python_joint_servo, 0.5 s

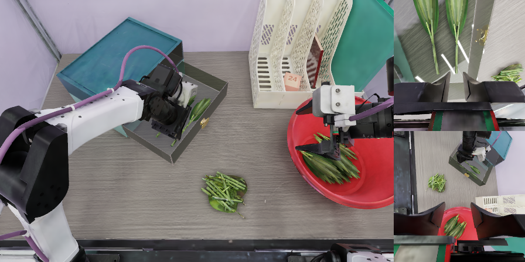R joints -2 70 76 -73 -53 -85, 248 -197 274, 26 80 -55, 94 -8 33, 71. L joints -29 112 80 -34 5 0, 362 86 59, 30 -28 -91, -52 -85 9, 30. Camera -7 4 707, 50 2 -86, 1 -100 -2
right.servo_j([-0.034, 1.219, 1.322, -1.271, -0.930, -1.488])
right.gripper.move(0.071)
left.servo_j([-0.510, 1.951, 1.393, -0.597, 0.091, 0.001])
left.gripper.move(0.030)

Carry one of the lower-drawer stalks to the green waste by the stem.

right.gripper.move(0.072)
left.servo_j([-0.512, 1.983, 1.330, -0.495, 0.095, 0.016])
